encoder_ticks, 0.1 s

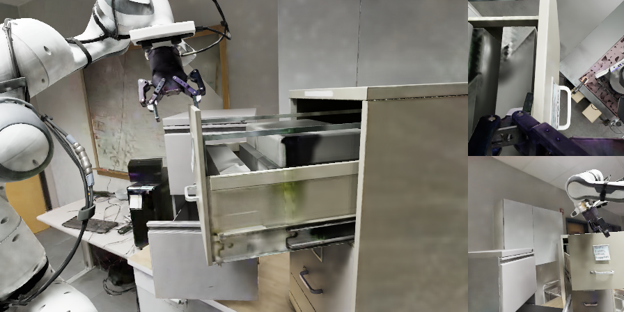R joints 0 -17 5 -78 -31 48 -58, 292 -108 722, -24 -42 -88, -70 70 -14, 88. Camera -166 -561 772, 81 54 -23, 55 -84 -5
2044,1849,2105,1159,1691,2590,1393,88

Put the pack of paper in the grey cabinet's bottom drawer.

2037,1962,2117,1364,1596,2554,1330,86
